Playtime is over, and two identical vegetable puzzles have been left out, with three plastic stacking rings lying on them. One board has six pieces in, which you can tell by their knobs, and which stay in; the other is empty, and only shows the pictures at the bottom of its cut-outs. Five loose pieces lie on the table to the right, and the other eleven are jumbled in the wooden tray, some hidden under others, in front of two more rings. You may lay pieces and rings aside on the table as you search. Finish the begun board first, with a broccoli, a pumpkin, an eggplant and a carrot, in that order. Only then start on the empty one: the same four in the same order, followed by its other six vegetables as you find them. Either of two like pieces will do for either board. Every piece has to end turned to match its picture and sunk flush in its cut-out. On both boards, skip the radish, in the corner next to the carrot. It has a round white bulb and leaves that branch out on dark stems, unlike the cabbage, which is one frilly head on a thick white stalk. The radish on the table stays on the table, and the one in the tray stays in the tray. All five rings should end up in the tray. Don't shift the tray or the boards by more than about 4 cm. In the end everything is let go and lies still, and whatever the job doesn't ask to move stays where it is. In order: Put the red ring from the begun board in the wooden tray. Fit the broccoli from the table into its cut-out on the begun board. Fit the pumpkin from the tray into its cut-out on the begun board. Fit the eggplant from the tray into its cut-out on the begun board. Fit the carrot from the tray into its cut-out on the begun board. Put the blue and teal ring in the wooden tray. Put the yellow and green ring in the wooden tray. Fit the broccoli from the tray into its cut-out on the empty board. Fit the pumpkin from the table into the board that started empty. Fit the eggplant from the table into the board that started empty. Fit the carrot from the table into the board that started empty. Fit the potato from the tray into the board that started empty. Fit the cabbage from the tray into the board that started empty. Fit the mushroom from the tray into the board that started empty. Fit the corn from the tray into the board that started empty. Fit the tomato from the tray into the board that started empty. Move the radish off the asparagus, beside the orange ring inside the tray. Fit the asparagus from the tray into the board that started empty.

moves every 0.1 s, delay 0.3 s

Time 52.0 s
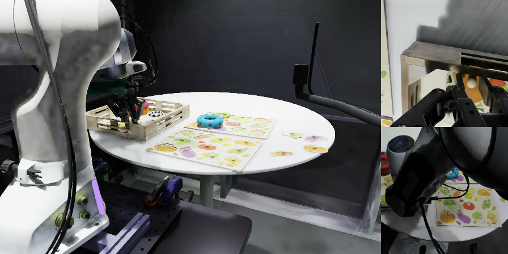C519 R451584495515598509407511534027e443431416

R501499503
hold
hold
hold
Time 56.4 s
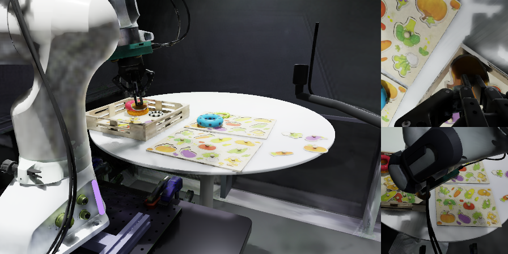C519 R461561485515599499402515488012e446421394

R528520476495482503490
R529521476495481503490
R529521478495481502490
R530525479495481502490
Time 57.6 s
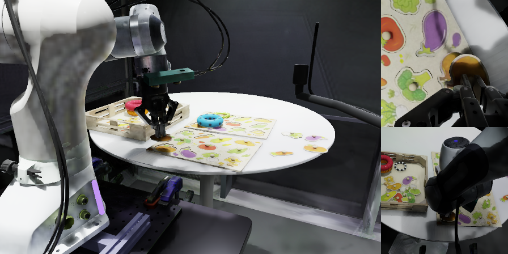C519 R479578461511599487417502444012e452423398

R512514510499494500490
R512512511500495500490
R512511512500496499490
R512510512
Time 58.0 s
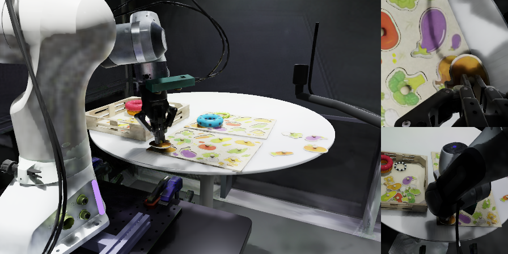C519 R479582459511598486421500439012e454424402

R512510511
R511509511
R511508512
R511507512
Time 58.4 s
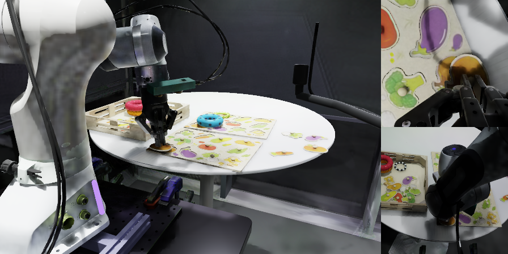C519 R479584459511598486422500438012e454425403

R511506512
R510505512
R510505512
R509505510
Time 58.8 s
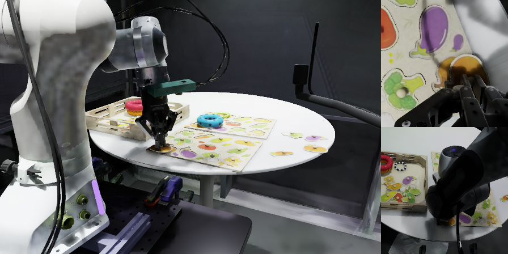C519 R479585459511598486422500437012e455426405

R506505507
R503503504
hold
hold
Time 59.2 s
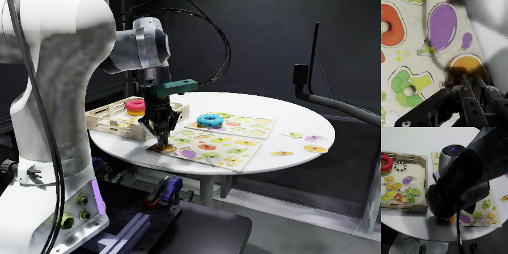C519 R481586462512598486423501436012e455426406

R499500498
R499499498
R499498499
R499498499
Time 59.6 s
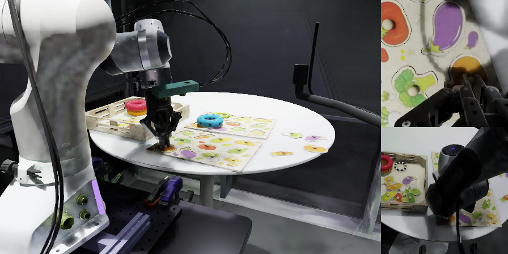C519 R482587463512598486423501436012e456427408

R499498499
R499498499
R499498499
R499498499
R499498499
R499498499
R499498499
R499498499
R499498498
R499499498
R498499498
R498500498
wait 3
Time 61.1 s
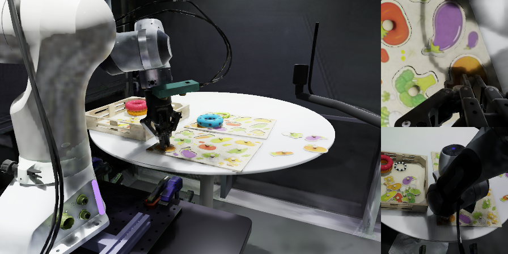C519 R482586462512598487423501436012e456427407

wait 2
R500500501
R500501501500499500490
R501501502
R501501502
R501501502
R501501503
R501501503
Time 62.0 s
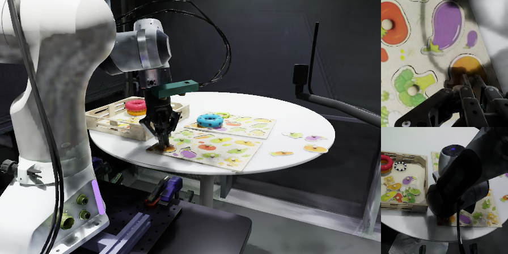C519 R482586462512598486423501436012e456427407

R502501503
R502501503
R502501504
R502501504
R502501503
R501501502
R501502502
R501503501
R500503500
R500503500
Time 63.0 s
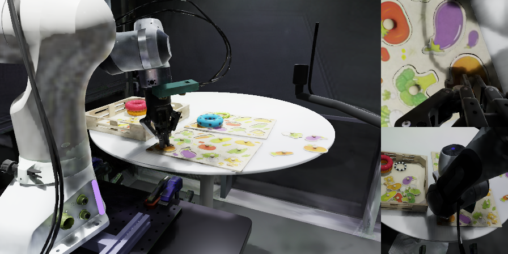C519 R482586463512598487423501436012e456427407

R500502500
hold
hold
hold
R500500500500499501515
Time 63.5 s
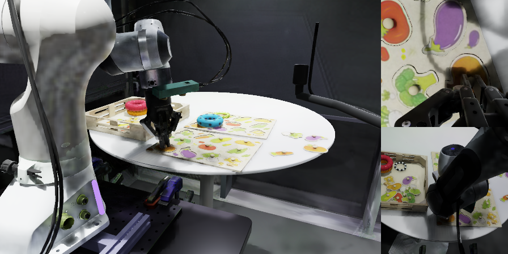C519 R482587463512598487423501436012e456427408

R500500500500500501515
R500500500500500500514
R499500500500500500505
hold
hold
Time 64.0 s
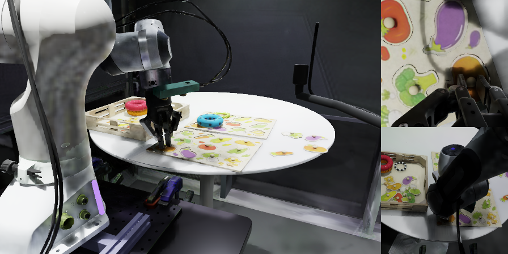C519 R482587463512598487424501435024e456427408

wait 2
R499489500
R499479500
R498461507503507500500
R496445512505514500500
R493448524505517500500
R489457531505518500500
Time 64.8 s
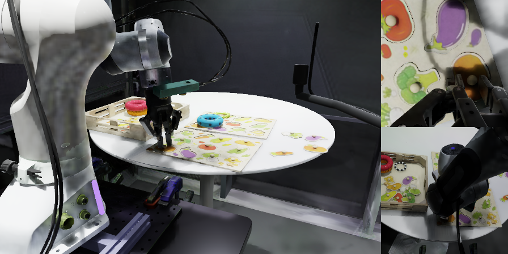C519 R482585464512598487424501435026e456427407

R487471536505518500500
R485484540504519501500
R484492542503519501500
R484497545503519501500
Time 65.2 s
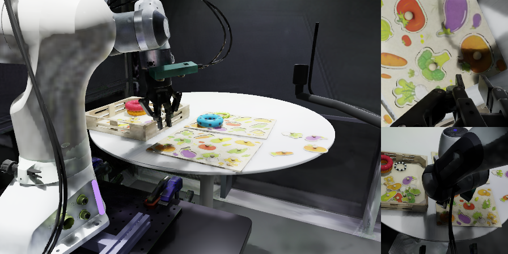C519 R481573472511599493416505446026e453423400

R484500548503518502500
R484502549502518502500
R484502549502518502500
R485501549502519502500
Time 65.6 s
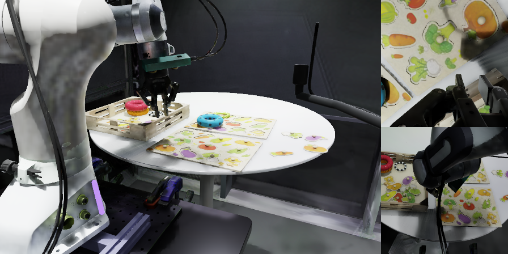C519 R477569487510600498408508461026e452425403

R485501550502519502500
R485500549502519502500
R485500550502518503500
R485500550502518503500
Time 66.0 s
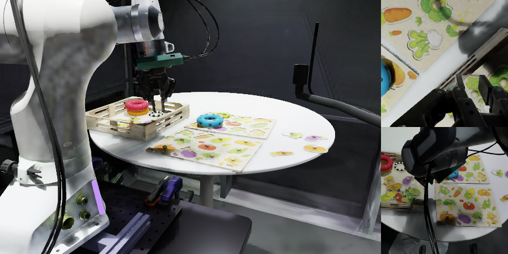C519 R473569499508600501404508474026e452428410

R485501549502518503500
R488502535501514502500
R489509530501514502500
R491514525501514503500
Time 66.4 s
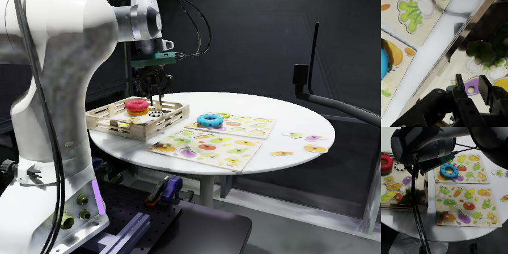C519 R469568514507600505401507489026e451432417

R492516523501514503500
R493516522501513502500
R494513519501511502500
R495513514501509501500
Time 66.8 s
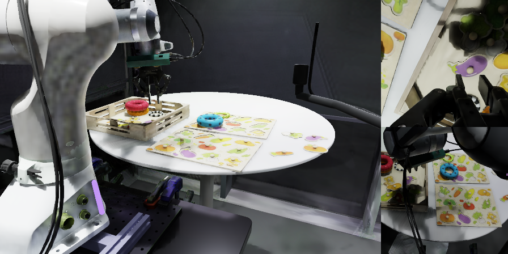C519 R467569523505600507400505501026e451436422

R497512509501508501500
R498512505501508501500
R499511503501508501500
R499511502501507501500
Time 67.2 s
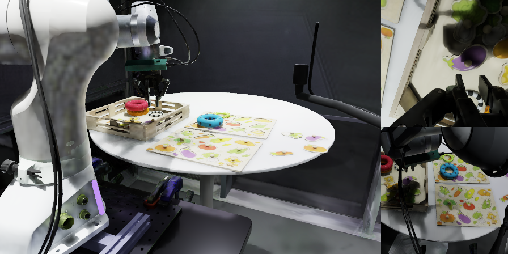C519 R465573528504600508400504509026e451440427

R499510502501507501500
R499508502501507500500
R499506501501506500500
R500503501500504500500
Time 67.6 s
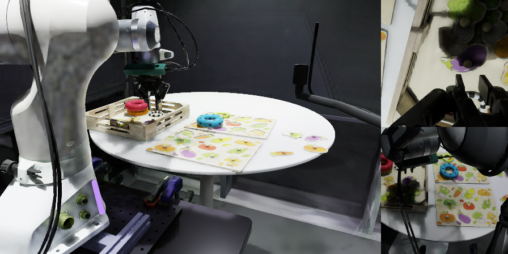C519 R465577528503600509401502513026e451442429

R499501500500504500500
R500500500500503500500
R500500500500503500500
hold
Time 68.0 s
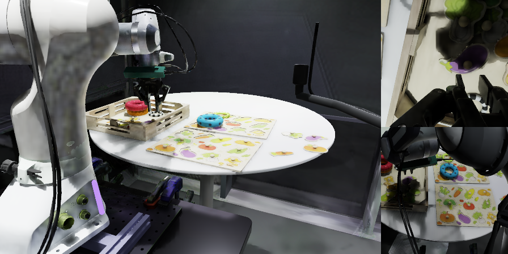C519 R465578529503599510401502515026e451442429

hold
hold
hold
hold
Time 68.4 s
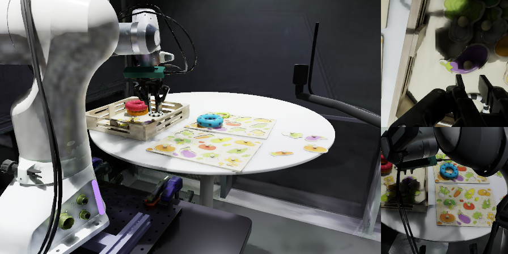C519 R465578529503599510402502517026e451442429

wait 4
R499507498
R499512497
R499516496
R499514496
R499513496
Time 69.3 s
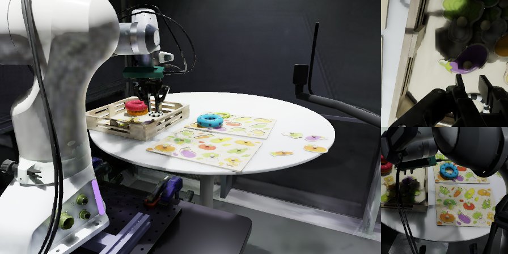C519 R465579529504599510402502518026e450443430

R499511496
R499510495501500501500
R499510495
R499510494
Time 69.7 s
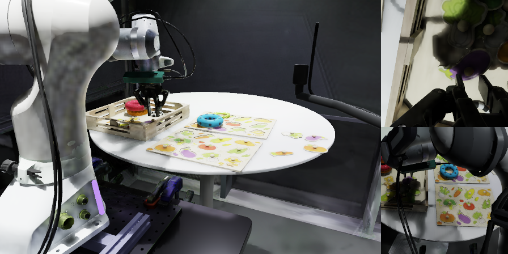C519 R465583528504600509402502518026e450444431

R499509493
R499506493
R499504494
R499501494
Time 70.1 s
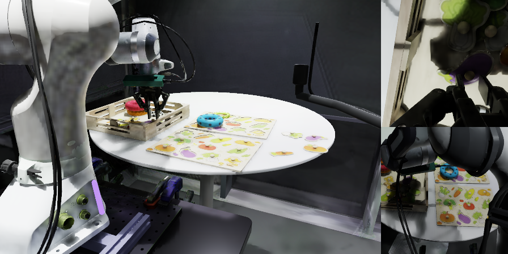C519 R465586528503599510402501518026e450446432

R499500495
R499500495
R499500495
R500500495
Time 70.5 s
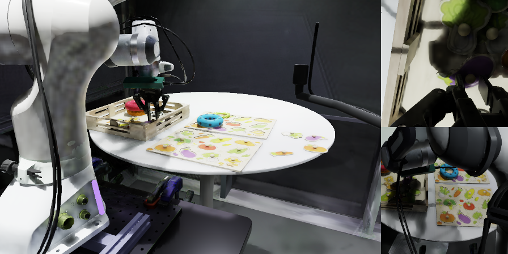C519 R464587528503599510402501518026e451446433

R500499495
R500498496
R499497497
R499497498
R498497498
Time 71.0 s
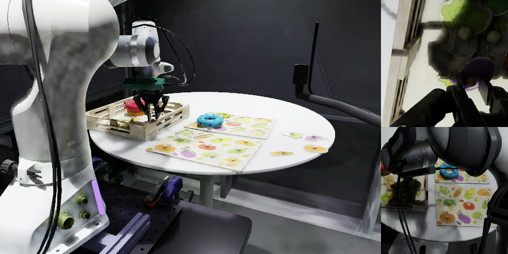C519 R465587527503599510402501518026e451446433

R498498499
R499498500
hold
hold
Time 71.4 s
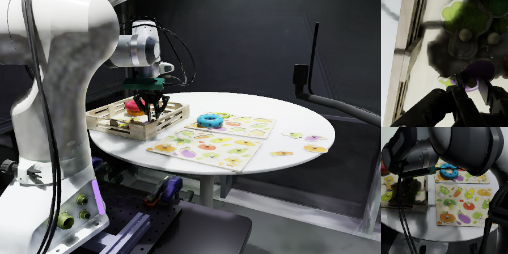C519 R465587526503599510402501519026e451446433

hold
hold
hold
hold
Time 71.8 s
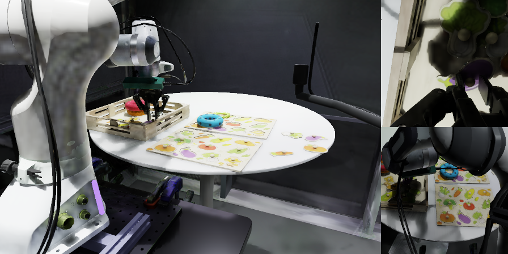C519 R464587526503599510402501518026e451445432

R500501500500500500474
R500501500500500500474
R500501500500500500478
R500501500500500500488
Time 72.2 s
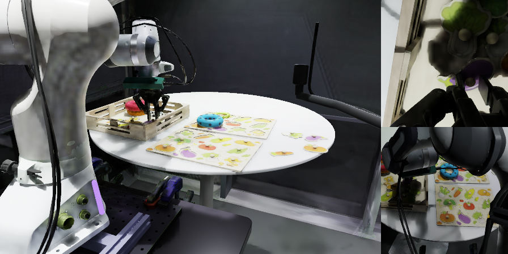C519 R464587526503599510402501518025e451445432

R500501500500500500488
R500501500500500500488
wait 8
R500489500
R500478500
R501462497500492500490
R503448492498484499490
R508445479498478499490
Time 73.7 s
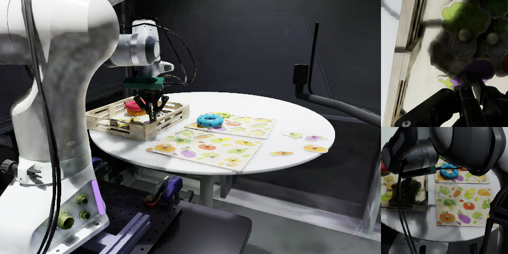C519 R464586527503599511402501518012e451444431

R513447466497475499490
R517462455497474499490
R520475448497475499490
R515486456498481499490
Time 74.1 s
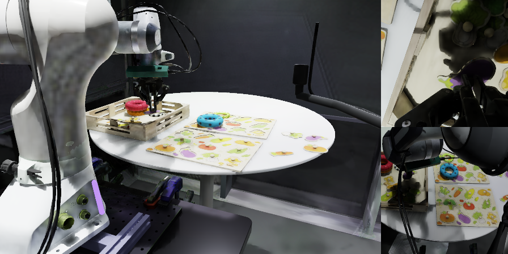C519 R465575526501599511400501503012e452440426

R514493456498481499490
R513495457499480499490
R511495465500483499490
R513494464501482500490
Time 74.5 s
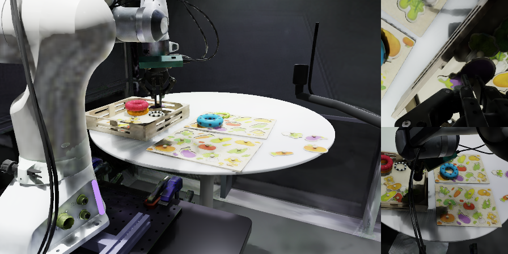C519 R472569514499600508402501479012e455432416

R515494462501481500490
R513493469502484500490
R515493466502483499490
R515493464502481499490
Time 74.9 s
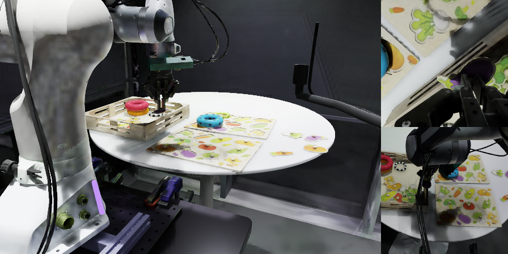C519 R476569502498600505408500461012e457429411

R512493469502484500490
R514493467502483500490
R516493465502481500490
R514493471502484499490
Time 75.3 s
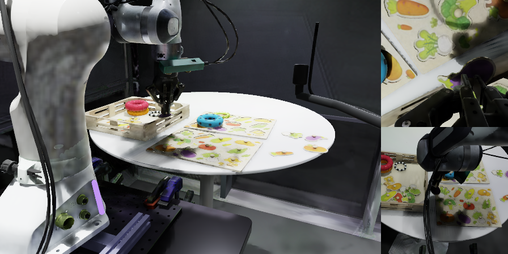C519 R480570492496600504417499445012e458427405

R515493468503483499490
R516493466503481499490
R513493471503483499490
R516493468502483499490
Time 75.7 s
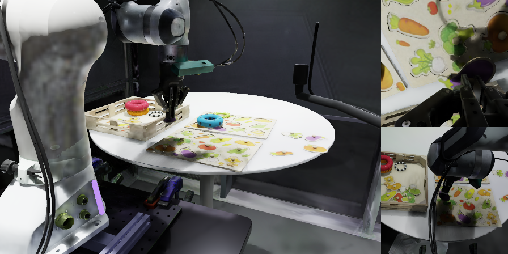C519 R485570481494600503428498430012e459424400

R517492466503481499490
R514492473503484499490
R516497470503483500490
R517501468502481499490
